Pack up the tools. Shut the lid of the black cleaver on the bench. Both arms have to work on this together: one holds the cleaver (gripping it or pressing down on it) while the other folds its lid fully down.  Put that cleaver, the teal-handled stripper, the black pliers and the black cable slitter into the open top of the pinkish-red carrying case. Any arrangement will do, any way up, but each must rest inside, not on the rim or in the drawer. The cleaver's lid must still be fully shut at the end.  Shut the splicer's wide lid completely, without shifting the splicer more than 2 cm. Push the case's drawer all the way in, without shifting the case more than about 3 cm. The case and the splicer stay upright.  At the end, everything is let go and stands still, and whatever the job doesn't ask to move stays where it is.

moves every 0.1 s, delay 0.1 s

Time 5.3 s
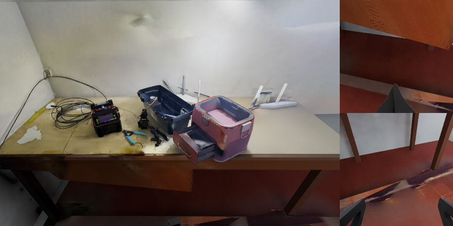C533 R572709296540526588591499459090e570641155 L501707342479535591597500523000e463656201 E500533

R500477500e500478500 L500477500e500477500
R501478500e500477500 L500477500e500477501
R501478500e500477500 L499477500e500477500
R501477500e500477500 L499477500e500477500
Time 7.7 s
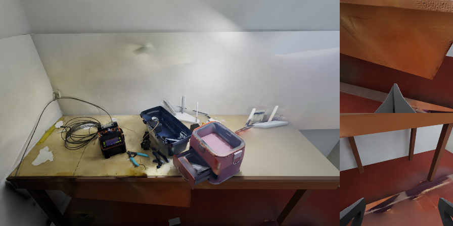C533 R572712295541526587591499458090e568644154 L502710342480535592598500521000e462658201 E500533

R500477500e500477500 L500477500e500478500
R500477500e500477500 L500477500e500478500
R500477500e500477500 L500477500e500477500
R500477500e500477500 L500477500e500477500
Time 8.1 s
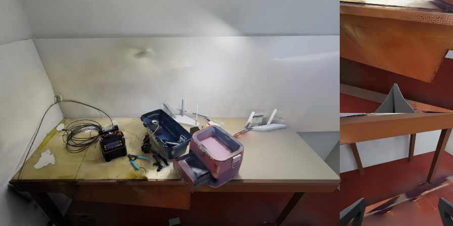C533 R572712296540526588591499459090e569644155 L501710342479534591597500522000e463659201 E500533

R500477500e500477500 L499477500e500477500
R500478500e500477500 L499477500e500477500
R500478500e500477500 L500477500e500477500
R500477500e500477500 L500477500e500478500
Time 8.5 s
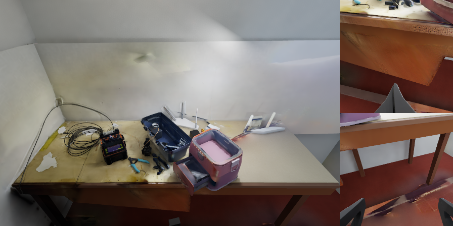C533 R571709298540526588591499458090e568641157 L499707344479534592597500522000e461656203 E500533

R500477500e500477500 L500477500e500478500
R500477500e500477500 L500478500e500478500
R500477500e500477500 L500478500e500477500
R500477500e500477500 L500478500e500477500
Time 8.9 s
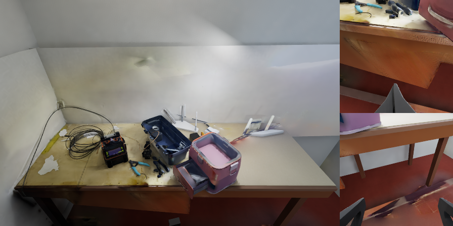C533 R571709298541526587590499457090e566641157 L500707345480534592598500521000e460655204 E500533

R500477500e500477500 L500477500e500477500
R500477500e500477500 L500477500e500477500
R500478500e500477500 L500477500e500477500
R500478500e500477500 L500477500e500477500
